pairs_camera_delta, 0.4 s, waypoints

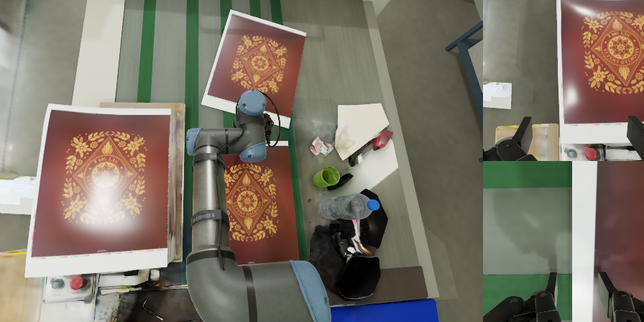R -13 -86 959, -14 25 96, 4 97 -25, 40. L -526 201 373, -16 -28 95, 99 0 17, 88. Camera 923, 14 -25 -96

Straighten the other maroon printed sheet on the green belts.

R: position x=+12 y=-68 z=-40 rotation rx=+1.5 ry=+2.4 rz=+7.5 grip=-1
